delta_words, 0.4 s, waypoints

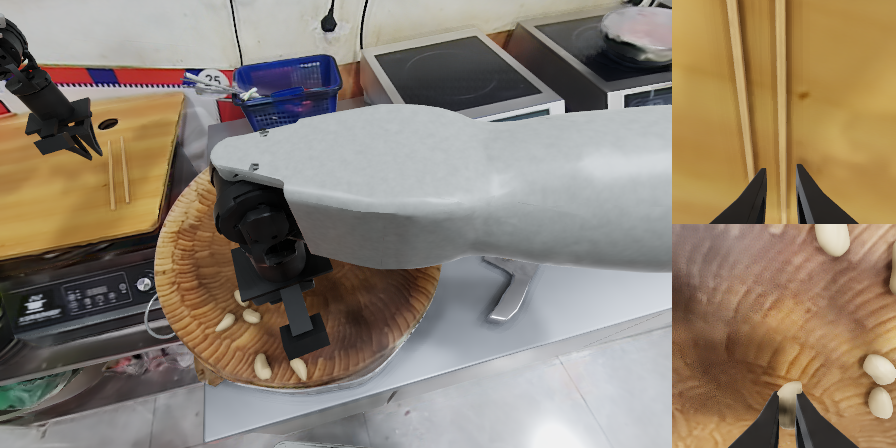R -83 387 170, -3 100 4, -94 -2 -35, 9. L -524 394 483, 0 100 -1, -90 -1 -43, 17. Camera 555, -5 81 58, 100 6 0

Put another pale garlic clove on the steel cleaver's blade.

R right 3 down 4 near 2 tipright 1 close 6 L up 15 away 1 tipaway 1 open 1
